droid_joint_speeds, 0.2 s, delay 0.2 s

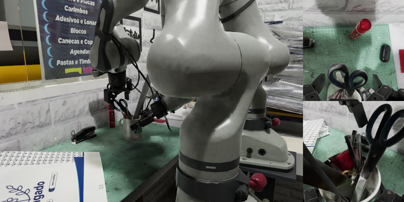R joints 46 24 -52 -158 130 110 -161, 463 -168 64, 69 54 -47, 61 -79 0, 82. L joints -21 21 -15 -120 -11 160 -18, 532 -182 147, 19 -32 -93, -16 -94 30, 88. Camera -121 631 372, 50 -84 -20, -86 -51 0

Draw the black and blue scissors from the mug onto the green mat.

[0.00, 0.00, 0.00, 0.00, 0.00, 0.00, 0.00, 0.52, -0.01, 0.03, 0.00, 0.02, 0.00, 0.01, 0.00, 0.00]
